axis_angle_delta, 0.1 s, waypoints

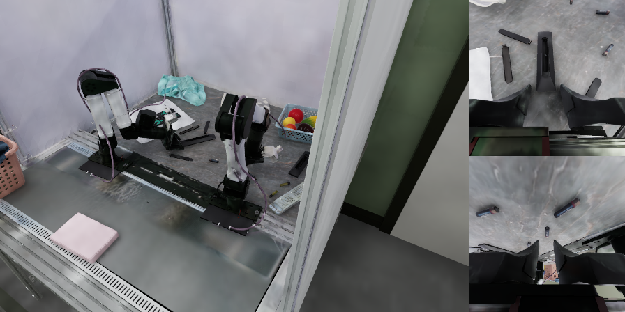R 186 -237 47, -7 16 -99, -90 -43 0, 31. L 238 98 18, 68 -63 -38, -68 -73 0, 70. Camera -712 -644 902, 70 33 -64, 43 -90 0

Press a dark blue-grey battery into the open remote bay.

right position: -0.2 -0.2 -2.2; rotation: -0.72 0.69 -0.09 0.3
left position: 0.0 -0.1 0.0; rotation: 0.00 0.72 0.69 0.3; gripper: 0.0
